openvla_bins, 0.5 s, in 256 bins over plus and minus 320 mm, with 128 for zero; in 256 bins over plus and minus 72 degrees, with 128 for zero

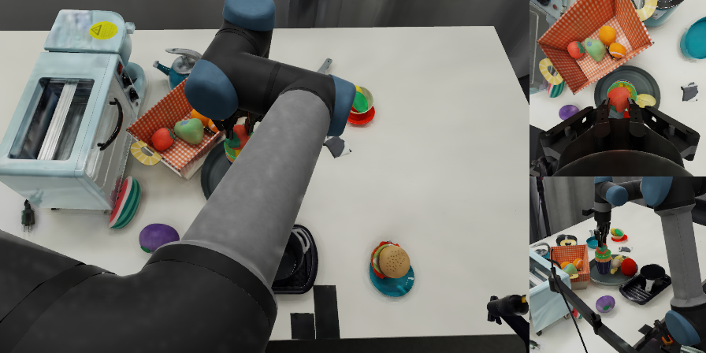R -55 -99 768, -12 49 86, 93 -26 27, 32. Camera 811, 0 -46 -89

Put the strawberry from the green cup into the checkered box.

93 123 132 127 158 172 87
